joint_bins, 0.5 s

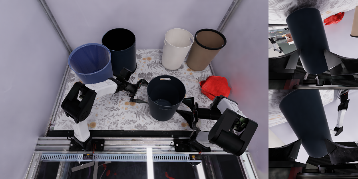R joints -33 78 36 -84 -62 74, 180 -225 160, 27 89 -37, -84 40 35, 91. L joints -33 108 65 -9 58 -115, 261 -56 143, -19 -87 -45, 89 -35 29, 91. Camera -123 13 858, 51 2 -86, 1 -100 -2

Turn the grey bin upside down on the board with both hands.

126 117 127 118 115 81 255 126 111 108 179 129 130 254
